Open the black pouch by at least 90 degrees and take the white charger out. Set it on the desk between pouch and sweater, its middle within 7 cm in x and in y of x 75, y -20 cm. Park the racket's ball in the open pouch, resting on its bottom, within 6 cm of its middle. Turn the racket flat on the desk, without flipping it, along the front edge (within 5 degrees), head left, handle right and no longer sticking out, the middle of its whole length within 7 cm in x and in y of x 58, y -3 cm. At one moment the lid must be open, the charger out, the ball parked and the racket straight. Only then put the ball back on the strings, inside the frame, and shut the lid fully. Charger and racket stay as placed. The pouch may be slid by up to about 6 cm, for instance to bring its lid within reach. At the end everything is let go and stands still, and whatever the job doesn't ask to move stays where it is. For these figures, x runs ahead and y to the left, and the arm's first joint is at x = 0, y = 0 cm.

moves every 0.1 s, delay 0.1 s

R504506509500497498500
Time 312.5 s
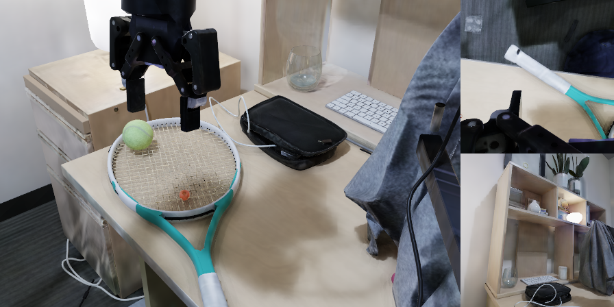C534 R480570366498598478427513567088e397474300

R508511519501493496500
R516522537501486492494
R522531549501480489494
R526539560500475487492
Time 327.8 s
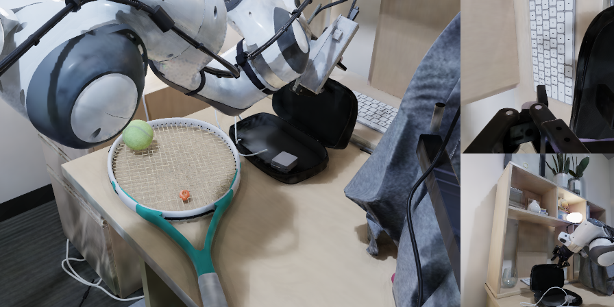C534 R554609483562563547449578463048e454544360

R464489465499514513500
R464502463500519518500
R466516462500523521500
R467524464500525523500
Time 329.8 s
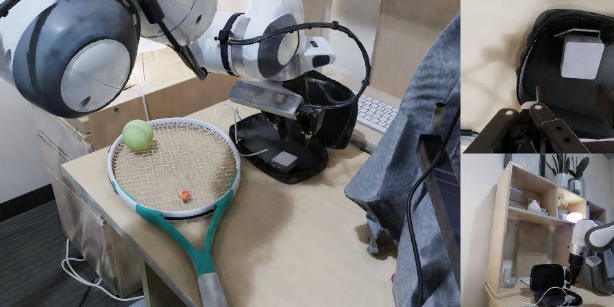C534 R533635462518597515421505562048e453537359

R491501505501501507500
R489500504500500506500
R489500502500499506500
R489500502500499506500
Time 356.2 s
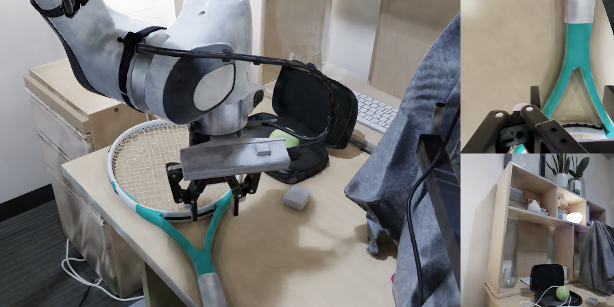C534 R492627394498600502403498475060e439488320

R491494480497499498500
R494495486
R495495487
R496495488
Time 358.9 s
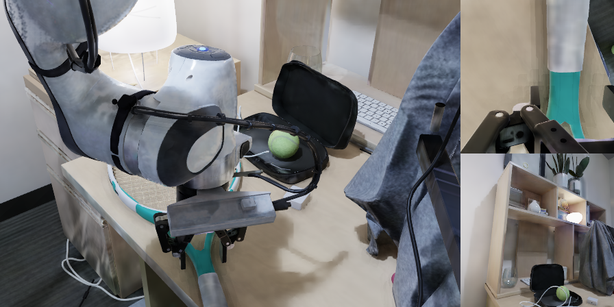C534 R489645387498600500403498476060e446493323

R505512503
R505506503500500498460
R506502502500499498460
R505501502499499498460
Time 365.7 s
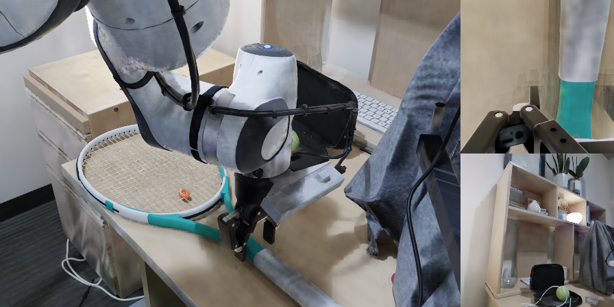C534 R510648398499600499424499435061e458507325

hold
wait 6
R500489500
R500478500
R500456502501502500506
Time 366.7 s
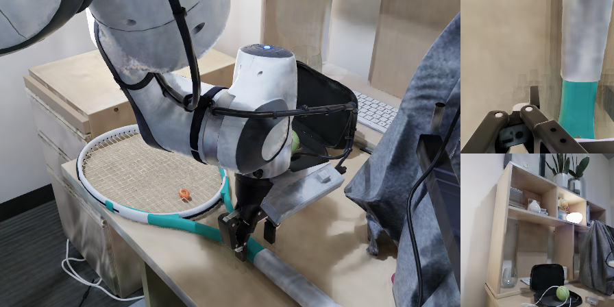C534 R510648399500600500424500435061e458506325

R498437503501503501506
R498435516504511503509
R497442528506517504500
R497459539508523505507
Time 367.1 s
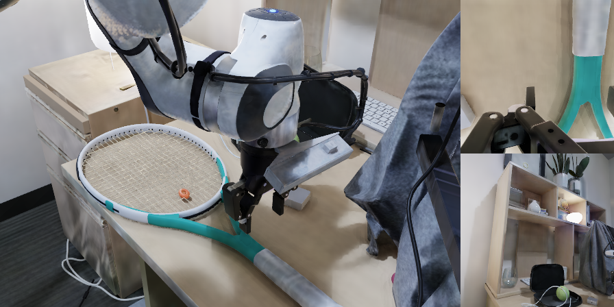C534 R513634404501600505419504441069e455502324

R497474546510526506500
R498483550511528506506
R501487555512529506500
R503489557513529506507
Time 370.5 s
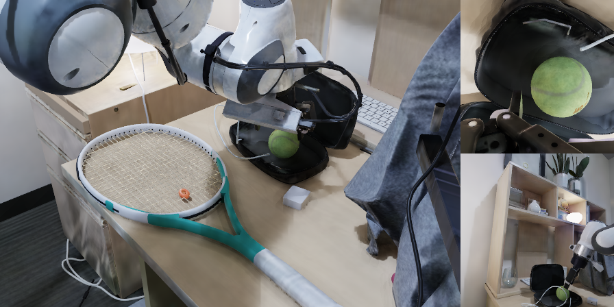C534 R525636468515592536409499541087e454531356

R511524516
R511523515
R509516512
R508510508
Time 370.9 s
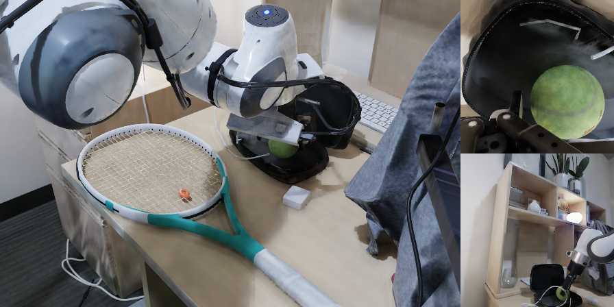C534 R527643471515592536409499541087e454540359

R507504505501501499460
R506500502501501499460
R505499501500500499460
R503499500500500499460
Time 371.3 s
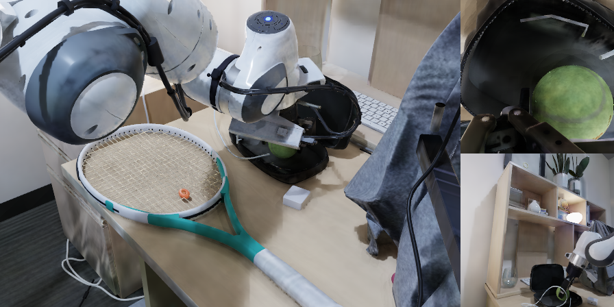C534 R528644473516592537409499541066e454544360

R501500500500500500460
R500501500500500500460
R500501500500500500460
R499501500500500500460
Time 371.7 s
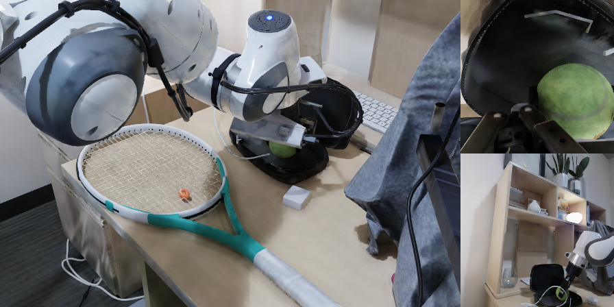C534 R529644473516592537409499541062e454544360

R499501499500500500460
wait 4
R498487497
R498473496
R497461494
R495451491
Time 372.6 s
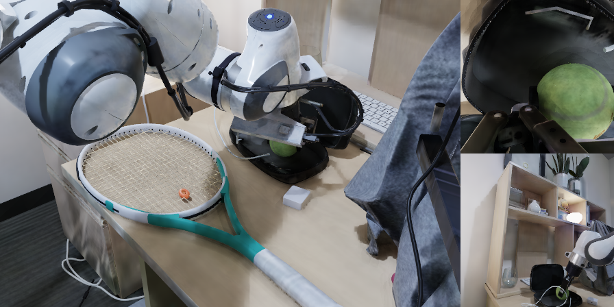C534 R529641474517591538409500541062e454542360

R493459489
R492472488
R491485488
R491493489
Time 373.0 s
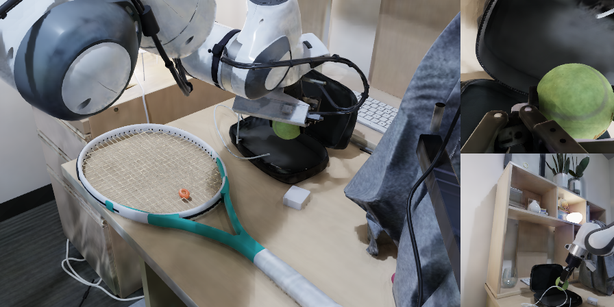C534 R530632473518591538408501540062e453536358

R492495491
R493494492
R494493493
R494495495
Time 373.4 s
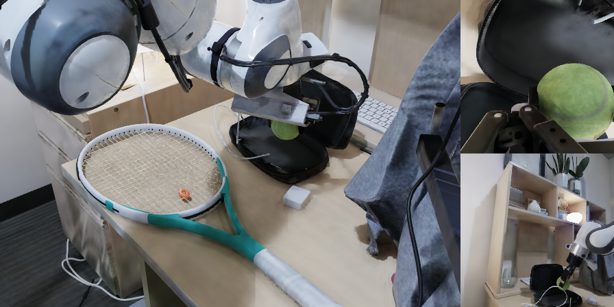C534 R529631472517591537409500541062e453534358

R495498496
R496501498
R498502500
R500502501
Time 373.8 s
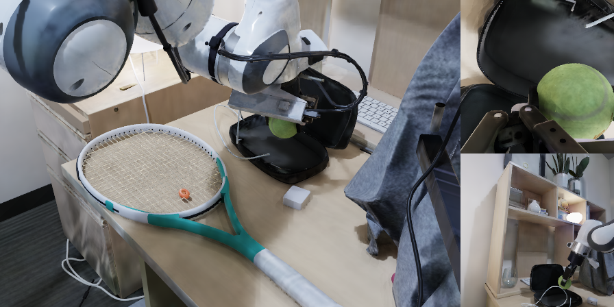C534 R527631471516592536409500541062e453532357

R502501502
R503501503
R503500503
R503500503
R503500503
R503500503
R503500503
R490499499499497498490
R477497494497494498490
R462496489495490497490
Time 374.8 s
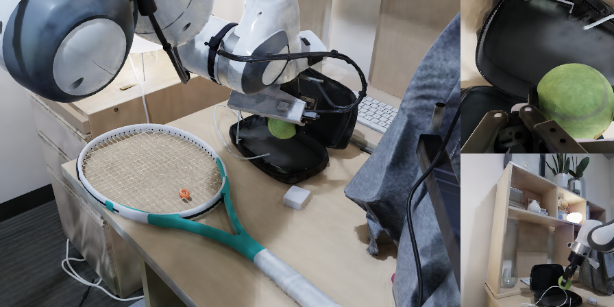C534 R526631471516592537409499541062e453530356

R452493483493488496490
R447490478492486495490
R458490478493489496490
R458491475492489496490
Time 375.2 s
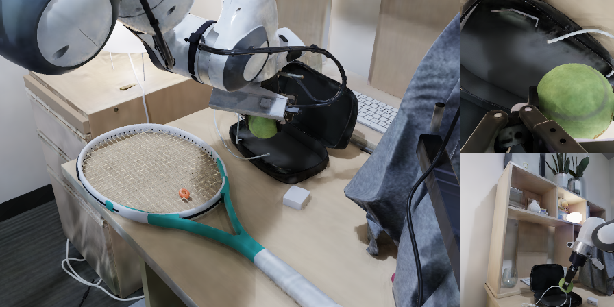C534 R514630470514593534405502531062e450523356

R457492473492488495490
R453494472492487495490
R461495476493489496490
R460496475493489496490
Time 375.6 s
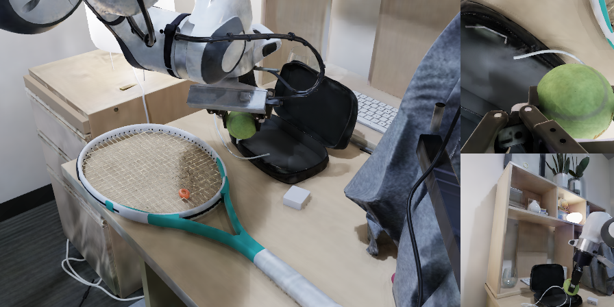C534 R503629466512595530403506522062e446515354

R458497475493488495490
R453498473493486495490
R462497477494489496490
R461498476494488496490
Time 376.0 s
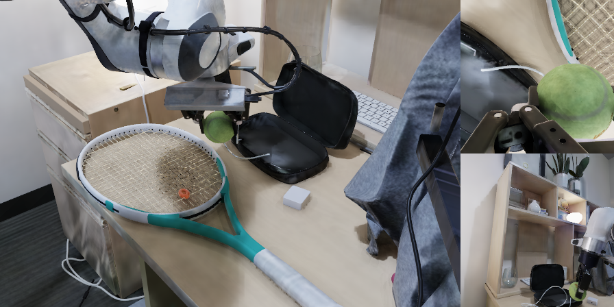C534 R491629462511596526401508513062e442509353

R460499476494488496490
R455502475493486496490
R464501479495489497490
R462502479495488497490
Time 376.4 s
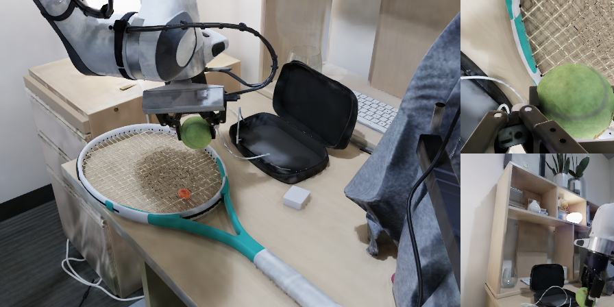C534 R480631458510597522401510503062e438505352

R464503478495488496490
R463504478495488496490
R471502482496490497490
R480505485497492497490
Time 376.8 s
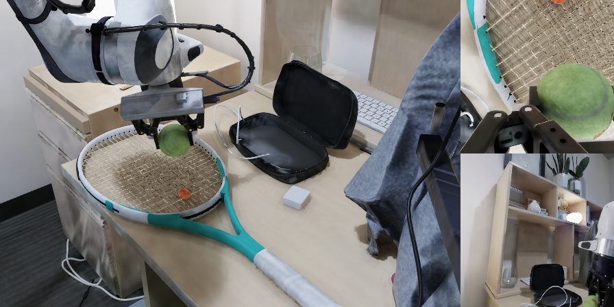C534 R471633455509598519401510495062e435503352

R488509487498494497490
R492512489499495497490
R495511491499496497490
R497511493499497497490
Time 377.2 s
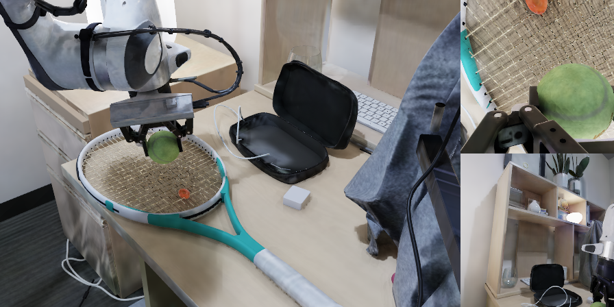C534 R467635452509598517401511491062e434502352

R499511496500497497490
R499512497500498498490
R499513498
R499513498
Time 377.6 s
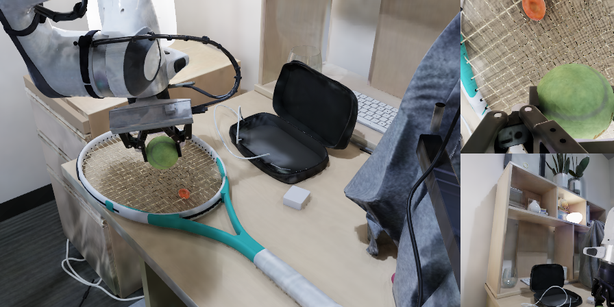C534 R466638452509598517401511489062e434503353

R500513499
R500510499500498498526
R500507500500498498526
R500504501500498497526
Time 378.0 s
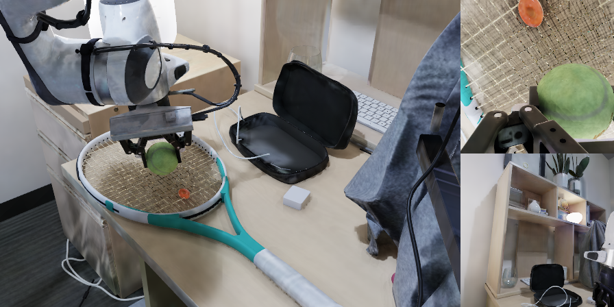C534 R466641451509598517401511489065e435504354

R501503501500498497520
R501503501500499497511
R501502500
R500502500
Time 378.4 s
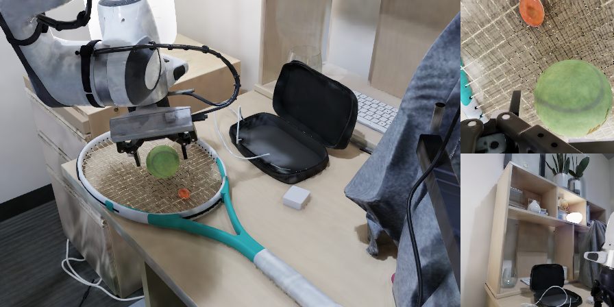C534 R466641451510598517401512488088e434504354

R500502500
hold
hold
hold
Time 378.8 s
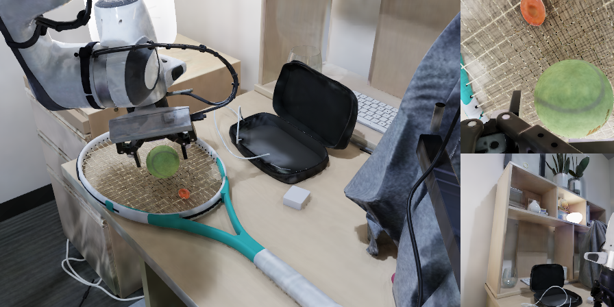C534 R466641451511598517402513488088e434504355

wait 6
R498488498
R497477496
R501455493500499499500
R506436490500498498500
R531438490500494494500
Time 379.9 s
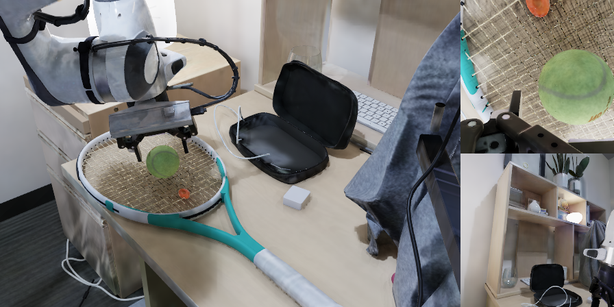C534 R468634453513597520402515488088e433502352

R553447492500490489500
R570462496501487486500
R580475502501486484500
R585482511502485483500
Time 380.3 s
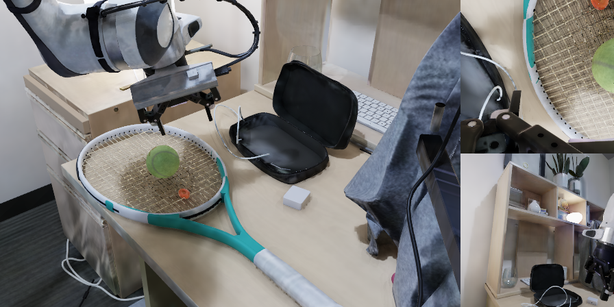C534 R485620453524594524406528480088e433498348

R587485518503484483500
R588487522503484483500
R590488525504484483500
R589490527504484483500
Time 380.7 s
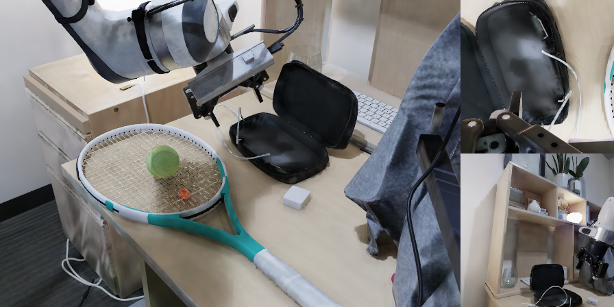C534 R511614456536588531416545469088e439503348

R587491529503485483500
R577496532503486484500
R568499536502487484500
R560504540502487485500
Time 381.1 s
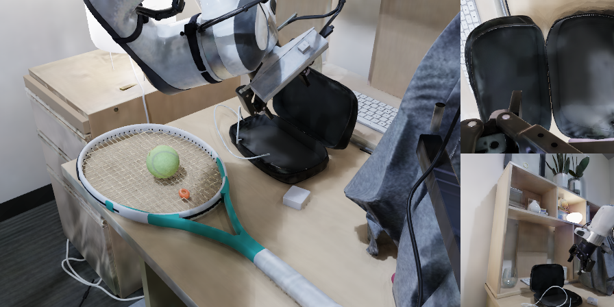C534 R533611462545580539429559461088e447513351

R556507544501487485500
R550508541501489486500
R545507538501490487500
R532505528502493491500
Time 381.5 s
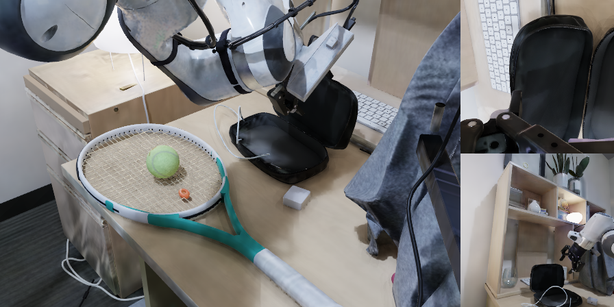C534 R545613471550575544442567454088e452526355

R522502520502496494500
R515499512501498496500
R511496508501498497500
R509495505
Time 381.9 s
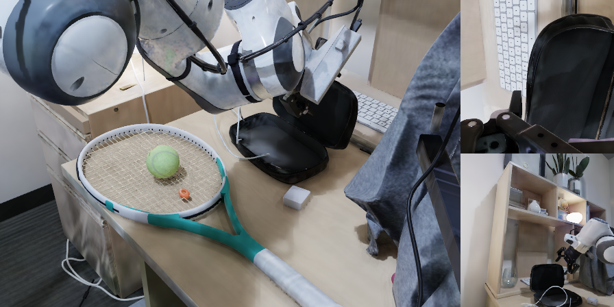C534 R549614475552572546445569453088e454534357

R508496503
R506498502
R504501501
R502502500
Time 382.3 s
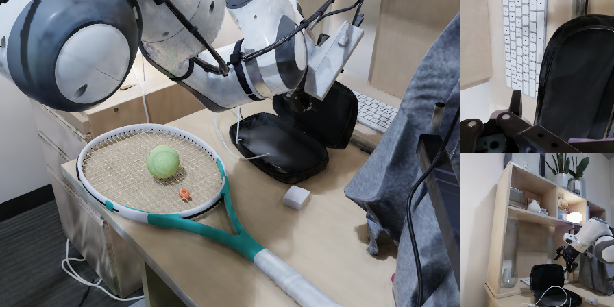C534 R550613477553570547448571453088e454536357

R501502499
hold
hold
hold
